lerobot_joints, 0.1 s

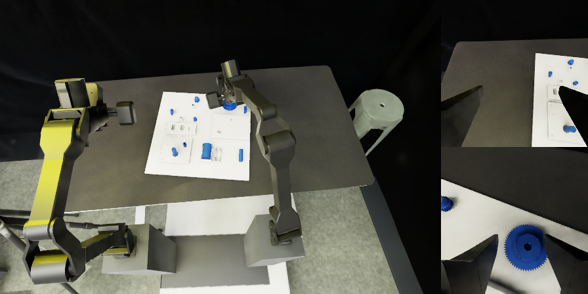R joints 14 126 98 -28 0 0, 535 -124 51, 53 12 -84, 23 -97 1, 50. L joints -1 70 73 -44 0 1, 352 246 265, 75 -1 -66, -2 -100 -1, 86. Camera -115 -49 865, 47 -3 -88, -8 -100 0
{"right_j1.pos": 13.7, "right_j2.pos": 125.9, "right_j3.pos": 97.6, "right_j4.pos": -28.5, "right_j5.pos": 0.5, "right_j6.pos": -0.3, "right_grip.pos": 58, "left_j1.pos": -0.8, "left_j2.pos": 70.1, "left_j3.pos": 72.9, "left_j4.pos": -44.2, "left_j5.pos": 0.2, "left_j6.pos": 0.6, "left_grip.pos": 100}

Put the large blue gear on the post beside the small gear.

{"right_j1.pos": 13.3, "right_j2.pos": 125.5, "right_j3.pos": 96.8, "right_j4.pos": -28.0, "right_j5.pos": 0.5, "right_j6.pos": -0.3, "right_grip.pos": 58, "left_j1.pos": -0.8, "left_j2.pos": 70.1, "left_j3.pos": 72.9, "left_j4.pos": -44.2, "left_j5.pos": 0.2, "left_j6.pos": 0.6, "left_grip.pos": 100}
